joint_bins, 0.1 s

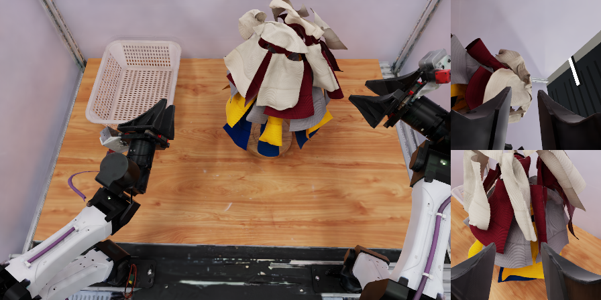R joints -24 58 64 3 -69 8, 297 -262 410, 70 71 6, 72 -70 0, 50. L joints -34 50 27 35 -25 -106, 303 159 339, 97 -13 19, -12 39 91, 30. Camera -161 -6 962, 50 3 -87, 3 -100 -2

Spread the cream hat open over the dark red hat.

126 126 130 121 130 126 149 128 128 128 128 128 128 89
